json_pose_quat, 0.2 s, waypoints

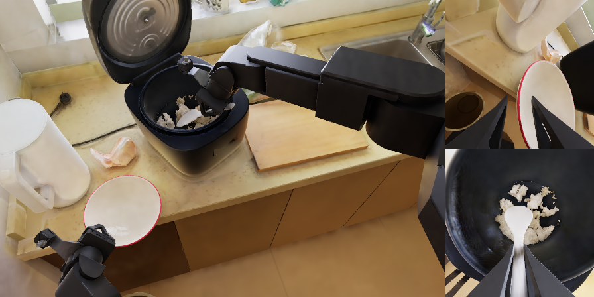R 617 -31 179, 21 30 -93, 73 -68 -6, 16. L 428 286 54, 78 0 -63, 43 -74 53, 41. Camera 113 71 773, 54 -15 -83, -27 -96 0
{"right": {"position": [0.617, -0.031, 0.179], "rotation": [0.099, -0.903, -0.387, -0.159], "gripper": 0.016}, "left": {"position": [0.428, 0.286, 0.054], "rotation": [0.156, 0.841, 0.327, 0.401], "gripper": 0.041}}

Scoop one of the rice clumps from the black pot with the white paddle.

{"right": {"position": [0.618, -0.030, 0.182], "rotation": [0.094, -0.891, -0.400, -0.192], "gripper": 0.000}, "left": {"gripper": 0.040}}
